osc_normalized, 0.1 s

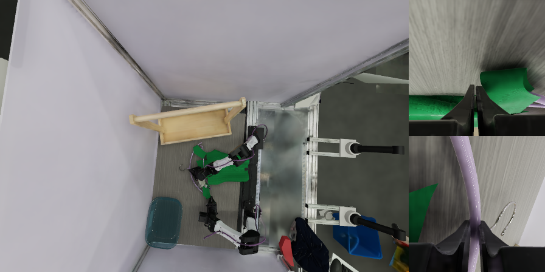R 486 -5 24, 70 35 -63, 62 15 77, 10. L 303 202 30, -2 -25 -97, 99 13 -6, 0. Camera 388 -219 1258, 0 -6 -100, -100 -7 0

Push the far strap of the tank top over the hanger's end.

[0.000, 0.000, 0.000, 0.002, -0.003, -0.006, 0.99, -0.006, 0.002, 0.030, 0.000, 0.000, 0.000, 1.00]
